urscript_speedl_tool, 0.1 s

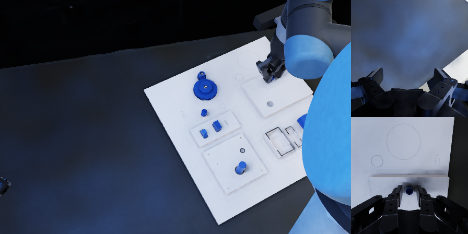R 248 701 460, 0 100 0, 89 0 46, 26. L -276 443 130, 1 100 -1, 86 -1 -51, 85. Camera 748, 0 90 44, 100 0 0

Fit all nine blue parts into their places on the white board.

speedl(in_tool([0.000, 0.000, 0.006, 0.00, 0.00, 0.00]), a=5) # right
rq_move(176) # right
speedl(in_tool([0.000, 0.000, 0.000, 0.00, 0.00, 0.00]), a=5) # left
rq_move(0) # left
